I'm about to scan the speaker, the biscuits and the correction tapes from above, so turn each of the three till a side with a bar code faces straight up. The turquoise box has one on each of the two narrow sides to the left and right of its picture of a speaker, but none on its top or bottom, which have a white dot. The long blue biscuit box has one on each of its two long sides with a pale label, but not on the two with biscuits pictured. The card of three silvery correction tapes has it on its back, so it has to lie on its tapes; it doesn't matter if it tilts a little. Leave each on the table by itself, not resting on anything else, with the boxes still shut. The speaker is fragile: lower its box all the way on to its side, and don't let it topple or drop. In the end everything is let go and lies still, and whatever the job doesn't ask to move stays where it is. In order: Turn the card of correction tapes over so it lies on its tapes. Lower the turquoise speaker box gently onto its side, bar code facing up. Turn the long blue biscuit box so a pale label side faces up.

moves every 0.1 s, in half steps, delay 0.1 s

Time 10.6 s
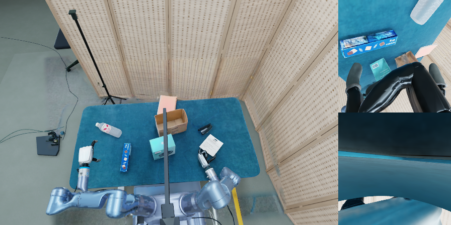C558 R565835376560525576421504561098e580774313 L378791362552571547485453587103e373725282

R470506464493500518500
R467492458
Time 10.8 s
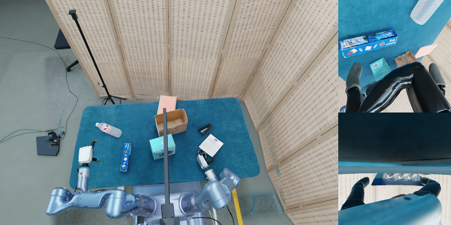C558 R563836374558530576421500561098e580775313 L378791362552571547485453587103e373725282

R474494468e507502486
R483456479e525474510
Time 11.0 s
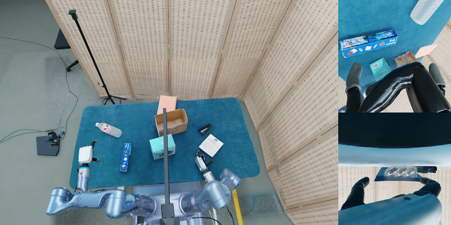C558 R560835370558531576421499561098e581774312 L378791362552571547485453587103e373725282

R489412483
R492432493
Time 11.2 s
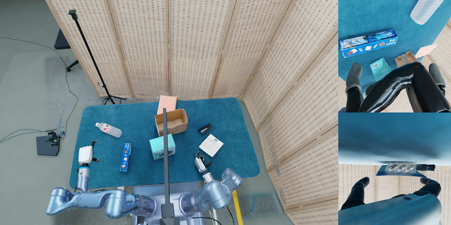C558 R558830367558531575421500561098e583772313 L378791362552571547485453587103e373725282

R498480498
hold
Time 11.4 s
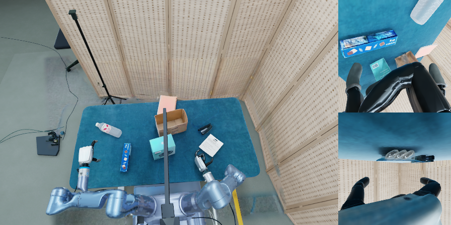C558 R558824367558532575421499561098e585768316 L378791362552571547485453587103e373725282

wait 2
L526510504499502490500
L552522508495504480500
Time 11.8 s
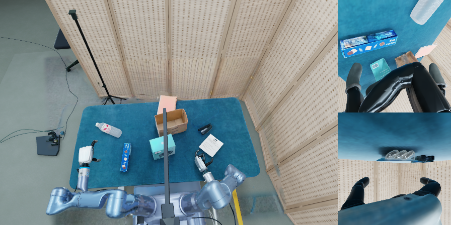C558 R558824367558532575421499561098e585768316 L378792362553571547484454587103e373725282

L591532512492506465500
L613532516491506459500
